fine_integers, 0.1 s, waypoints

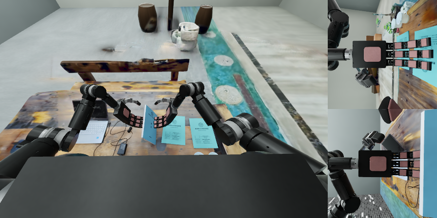R 556 69 290, 75 48 -45, -66 50 -56, 117, tips -37 85 166, 68 207 223, 65 234 199, 63 254 167. L 558 174 282, 77 -49 -40, 63 48 62, 117, tips -33 -92 164, 57 -215 209, 52 -241 183, 50 -260 151. Base. Camera 112 2 963, 55 0 -84, -1 -100 0
55633,6909,29033,-11896,16510,-684,11700,-3710,8471,16633,6782,20663,22345,6525,23433,19884,6339,25422,16744,55773,17419,28250,12053,15743,1081,11732,-3255,-9167,16430,5657,-21506,20895,5222,-24073,18302,5020,-25971,15142,0,0,0

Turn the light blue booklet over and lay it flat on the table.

55611,6293,27662,-12307,16532,-1002,11675,-3713,8480,16612,6895,20640,22318,6601,23341,19798,6518,25395,16704,55708,18595,27040,12534,15723,1565,11742,-3424,-9114,16390,5712,-21433,20828,5296,-24005,18238,4980,-25988,15161,-1,-1,-4
